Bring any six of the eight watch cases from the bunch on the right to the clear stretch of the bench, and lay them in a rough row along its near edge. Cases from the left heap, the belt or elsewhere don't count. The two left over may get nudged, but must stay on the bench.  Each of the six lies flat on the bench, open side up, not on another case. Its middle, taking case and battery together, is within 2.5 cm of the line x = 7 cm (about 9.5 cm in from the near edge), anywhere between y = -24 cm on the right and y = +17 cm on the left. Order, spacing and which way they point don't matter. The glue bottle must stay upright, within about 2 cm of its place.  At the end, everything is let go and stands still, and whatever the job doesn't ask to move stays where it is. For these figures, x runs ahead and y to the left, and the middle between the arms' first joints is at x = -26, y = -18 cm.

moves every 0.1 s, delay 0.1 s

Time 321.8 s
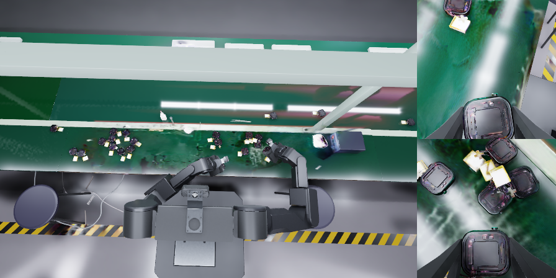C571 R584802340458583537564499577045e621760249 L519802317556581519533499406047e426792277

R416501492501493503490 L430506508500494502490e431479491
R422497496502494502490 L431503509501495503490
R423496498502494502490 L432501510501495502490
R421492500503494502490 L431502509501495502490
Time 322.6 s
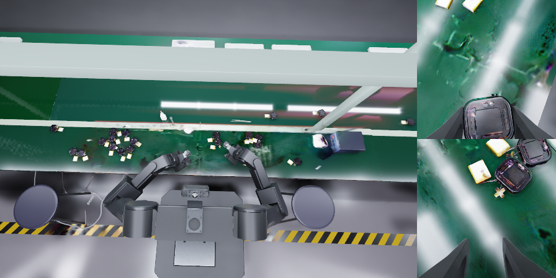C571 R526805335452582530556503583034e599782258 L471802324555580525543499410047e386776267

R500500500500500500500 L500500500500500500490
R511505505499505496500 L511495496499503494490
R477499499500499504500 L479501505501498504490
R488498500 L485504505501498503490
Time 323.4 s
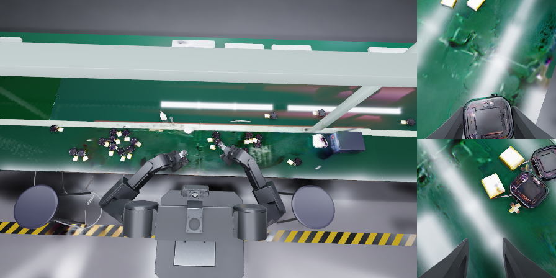C571 R527806335453583530557502582034e597783260 L473801324556579525542499409047e383773265

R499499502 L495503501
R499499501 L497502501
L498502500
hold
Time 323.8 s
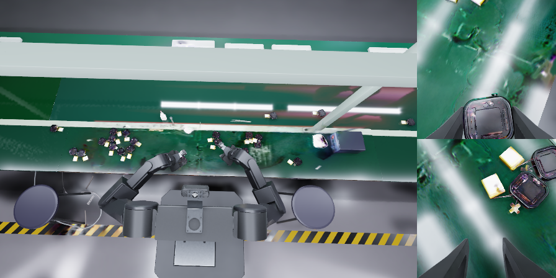C571 R526806335452583530557503582034e597783260 L471802324555580525543499410047e382772264

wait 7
R503493501500503500508 L491500501500498500490
R506486501500506500508 L481500503500496500490
R513488500501514500510 L457501505499492501490
R518495499502521500506e504501479 L441500507499488502490
R520503492500523500509e503503473 L428503509499485504490
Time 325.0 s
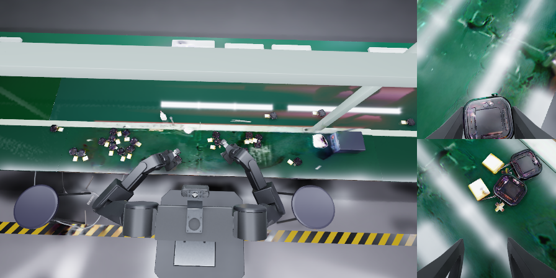C571 R531801337459582541573502568046e596784257 L457802326551580531553500415047e375765259

R520503489499520499506 L431502509500486502490
R522502492500521500509 L432502508500486503490
R521501494500523501506 L431502508499486503490
R518501493499523501509 L438505508499487502490
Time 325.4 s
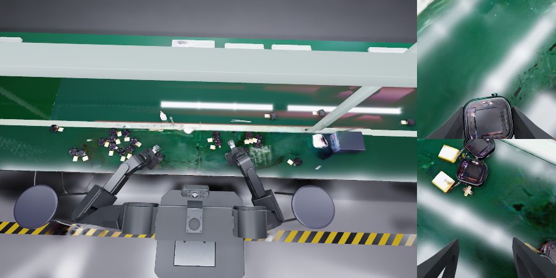C571 R540802336476582552591501541056e593787248 L429802330542581541568502427047e365752249

R519501494500522501506e488507484 L443510507499488502490
R520500495500522501509e490506487 L462518504498492501490
R521501493499522500506 L475523502498495501490e503506494
R514503494500520502509 L491520501e506513497
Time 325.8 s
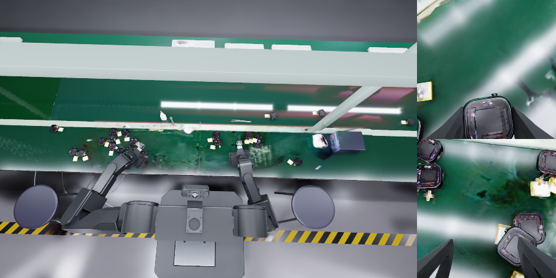C571 R550802335494581558600501508067e587791243 L411807333533583545576505435047e361745245

R514505494500518501506 L500518500499498498490
R512506494499512500506 L508514499500500497490
R508505495498507501500e498501497 L508511499
R506508496498504500500e503499498 L508506498499500498516
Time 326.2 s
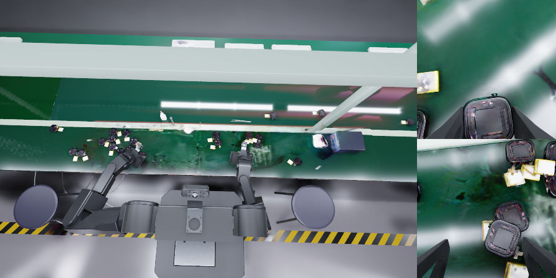C571 R553802334503581559599504489074e581793241 L409811334532583546577505437047e362747245

R503512497 L509503498499500498516
R502511497 L510502499500500497512
R503511494497500499500 L511501499500501497500
R503509495497500499500 L510502498499501497500
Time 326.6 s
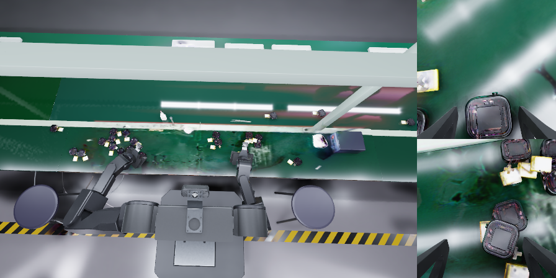C571 R554803335504580560599504488075e581794241 L408812333532583546577505437061e362747245

R502508495497500499500 L510502499
R502508496 L510501499
R503507496 L509502499
R502506496 L508501500
R502504497 L506500500
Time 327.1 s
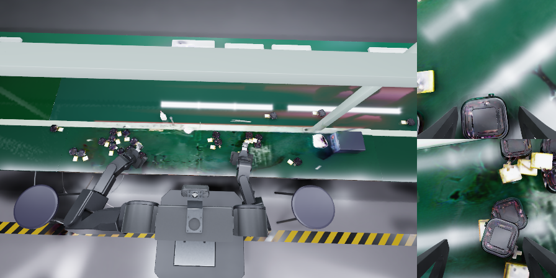C571 R554804334504581558599504488075e581793240 L410812333533583545577503436061e362748245

R502502499 L503499500
R502501499 L502499500
hold
hold
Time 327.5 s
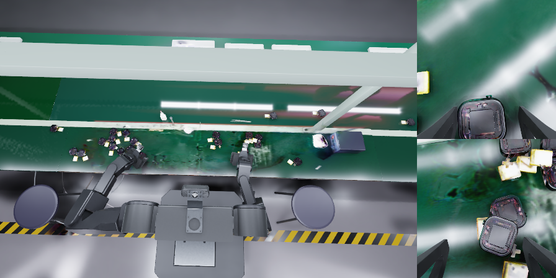C571 R554805334505581558599503488075e579794240 L410813333534583545577503436061e363748245

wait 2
R504500503500509499500
R509500506500518498500
R501500509501519501500
R499497513502517501500
R499499511501509501500
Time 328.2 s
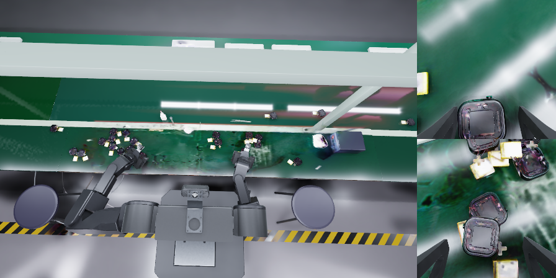C571 R559806334523582553593498463075e573796241 L411812333534583545577503436061e363748245

R497503508501503502500
R499505506e487503498
R498507504e485504496
R497508502 L498502502
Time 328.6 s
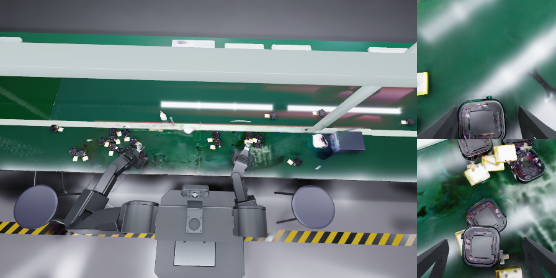C571 R559808336524581554592498461075e570797242 L411812333534583545577503436061e363748245

R498509499 L496503502
R498508500 L495505503
R498507500 L493507503
R497506500 L494507503
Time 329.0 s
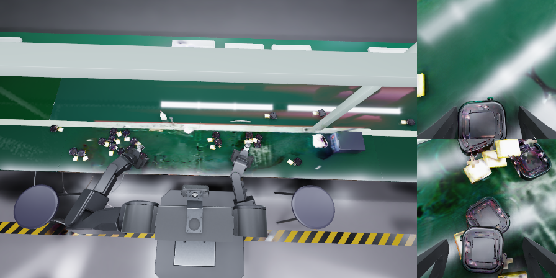C571 R559810336524581553592498461075e568798241 L411813333535582544576502436061e363749245

R498505500 L494506502
R497504501500501502460 L494507501500498501474
R497502501500501502460e488503497 L494507501500498501474
R497501500500500502474e488503497 L493507500499498502486
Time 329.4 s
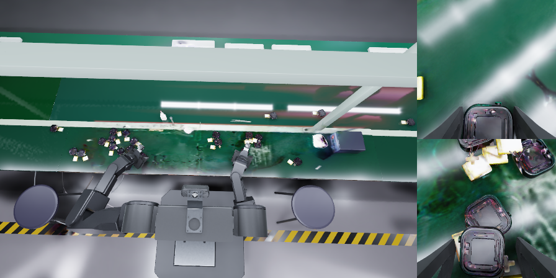C571 R559812336524581553592498461043e567798241 L412813333536582545576502435046e363749245

R498500500500501502492 L493507500499499502490
R498491500500501501492 L493499500499499502490
R498482500501501501492 L493492500499498501490
R497472503 L493488500
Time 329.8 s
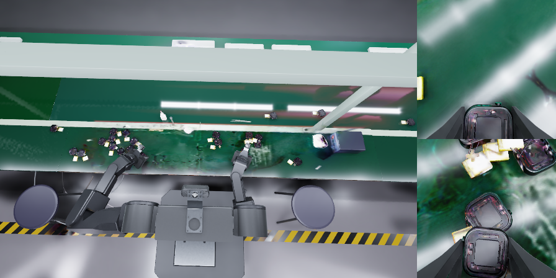C571 R559811334523583551592498461043e566798241 L412813333536582544577501436046e363749245

R498464506504500501490 L494485501
R498466510505500501490e488503513 L492489500
R500472510505500500490e485503510 L491494499500500503490
R498483506504501502490 L492498498
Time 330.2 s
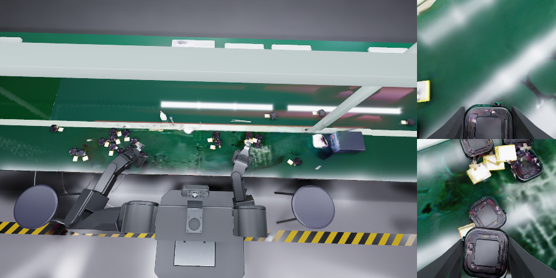C571 R558804334523583551592498461042e565799243 L413809334536581545577501436046e362748245

R499487506504501501490 L492498498
R500489506503501501490 L491499498
R500489506503501501490 L491499499
R500489506504501501490 L493498500
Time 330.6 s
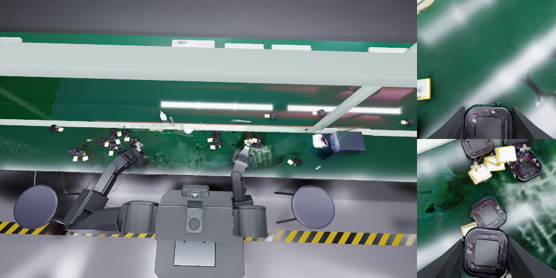C571 R558803334523583551592499461042e563799243 L411809333535582545577502436046e362747245

R500489506504500500490 L496499500
R499492504 L498500500
R500495503
R500497502
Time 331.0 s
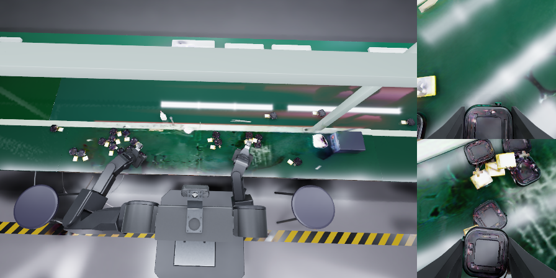C571 R558801335523582553592500461042e563799244 L411809333535582545577502436046e362746245

hold
hold
hold
R492501499500495500490 L503501501500498500490
R485501498500490500490 L506502502500497499490
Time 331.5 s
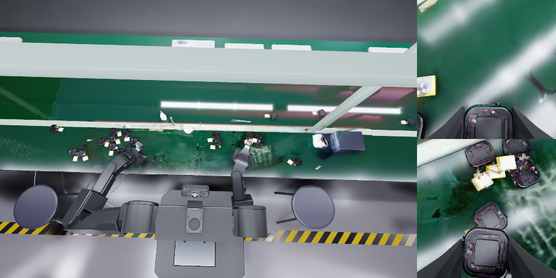C571 R558800336523581554593499462042e563799244 L410809334533583545578503438046e362747245

R465503494499477500490 L516503503500495498490
R449505489499467499490e516496489 L523505506501492497490
R447507484498464498490e522495491 L528504505502495495490
R446508483498464500490 L523502502501499495490
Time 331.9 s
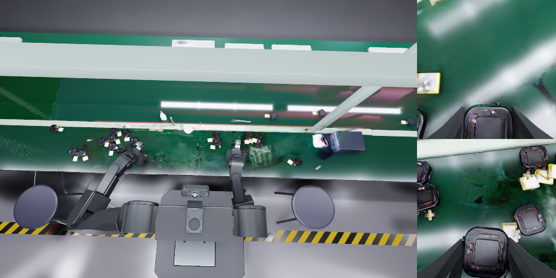C571 R539800335498581558600501502042e567798244 L414811334530583548584501446046e364751244

R449507487499464498490 L511504503
R450507487499464497490 L508508504
R447505491500464498490 L508510503
R449508493499465498490 L505510503
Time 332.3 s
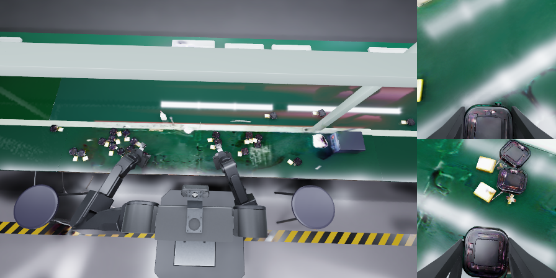C571 R515800330468580551585500553042e574795251 L415813334530582548584501446046e365754244

R450511492498465497490e516488548 L504504504501499499517
R451512492499465497490e512485555 L503500504500499499517
R452512492499464496490 L504501503500500499513
R452514492498465496490 L505500504
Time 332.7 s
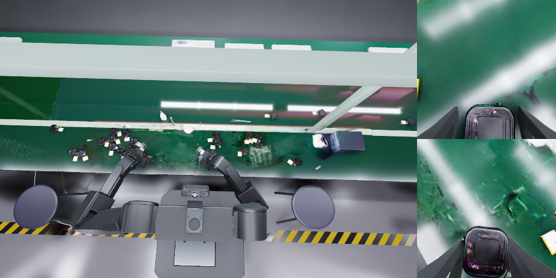C571 R492800327447580528546499589042e576791270 L415813334530582548584501446061e366754244

R451514493498466496490 L505501504
R446512492497466498490e475476564 L505501504
R451515493497469498490e473474559 L505501503
R462522497499473495490 L505501503
